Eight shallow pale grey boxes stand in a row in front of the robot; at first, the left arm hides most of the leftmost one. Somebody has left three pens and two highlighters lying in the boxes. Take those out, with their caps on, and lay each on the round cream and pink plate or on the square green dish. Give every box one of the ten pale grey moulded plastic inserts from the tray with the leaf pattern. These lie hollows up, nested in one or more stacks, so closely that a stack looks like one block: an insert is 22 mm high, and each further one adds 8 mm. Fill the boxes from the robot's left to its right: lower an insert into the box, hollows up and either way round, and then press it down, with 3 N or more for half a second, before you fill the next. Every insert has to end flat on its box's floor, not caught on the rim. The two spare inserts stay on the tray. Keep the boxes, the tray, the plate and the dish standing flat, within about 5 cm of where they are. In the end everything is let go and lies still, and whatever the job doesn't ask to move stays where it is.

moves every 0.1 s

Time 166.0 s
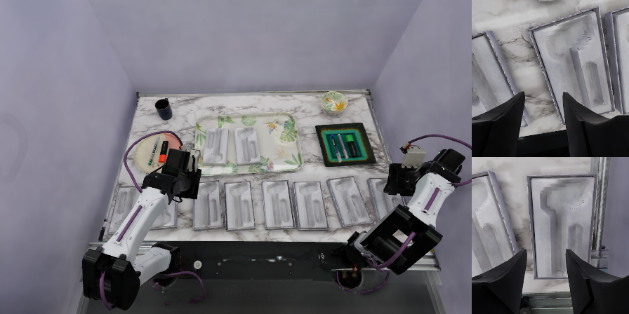C558 R627717347500588548600503496045 L452720346510588546598500479045

R492506493496500504500
R494505495497500503500
R496504496498500502500
R498503497
R499502498
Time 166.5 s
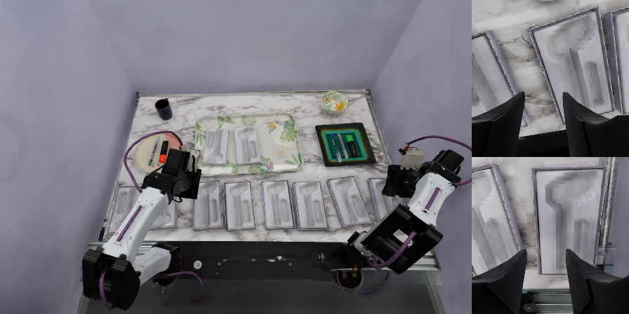C558 R626718346497589546600505495045 L452720346510588546598500479045

R499502499
R499502500
R499502500
R500502499
hold
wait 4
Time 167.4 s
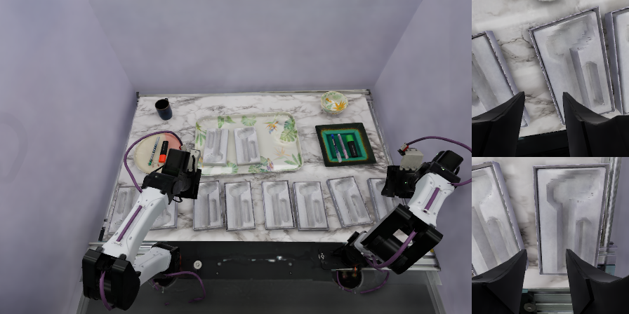C558 R626719346497589545600506496045 L452720346510588546598500479045

hold
hold
hold
hold
hold
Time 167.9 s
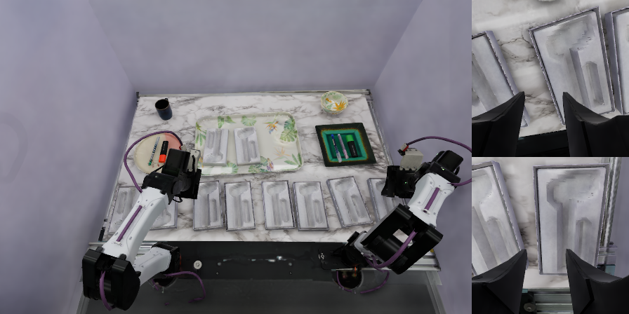C558 R626719346497589545600506496045 L452720346510588546598500479045

hold
hold
hold
hold
hold
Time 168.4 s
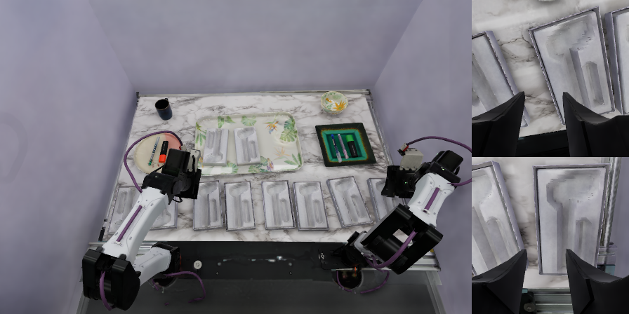C558 R626719346497589545600506496045 L452720346510588546598500479045

done
